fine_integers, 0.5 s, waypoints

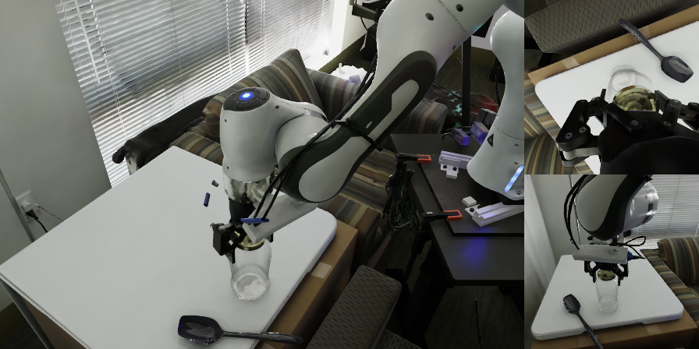R 614 246 129, 0 1 -100, 81 59 0, 88. Camera 594 775 760, 0 -77 -63, -100 0 0
61442,24601,12866,-14298,-27943,-100,8772

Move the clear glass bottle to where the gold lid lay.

61250,24449,16794,-14271,-27920,-3,8800
